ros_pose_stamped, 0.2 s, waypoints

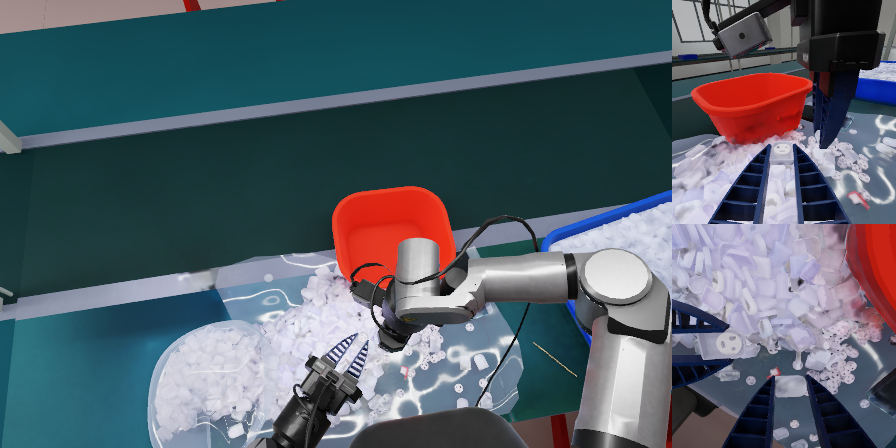R 318 -110 94, -4 4 -100, 71 -70 -6, 30. L 315 -31 105, 70 -71 -6, -71 -70 0, 21. Camera 120 49 1102, 42 -7 -91, -17 -99 0
right_pose: {position: {x: 0.3175, y: -0.1098, z: 0.0939}, orientation: {x: -0.923, y: -0.384, z: 0.011, w: 0.026}}
right_gripper: {position: 0.0301}
left_pose: {position: {x: 0.3150, y: -0.0309, z: 0.1047}, orientation: {x: 0.670, y: -0.281, z: 0.634, w: 0.265}}
left_gripper: {position: 0.0212}

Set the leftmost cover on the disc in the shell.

right_pose: {position: {x: 0.3275, y: -0.0462, z: 0.1365}, orientation: {x: -0.922, y: -0.383, z: 0.021, w: 0.055}}
right_gripper: {position: 0.0238}
left_pose: {position: {x: 0.3150, y: -0.0308, z: 0.1045}, orientation: {x: 0.670, y: -0.281, z: 0.633, w: 0.265}}
left_gripper: {position: 0.0125}
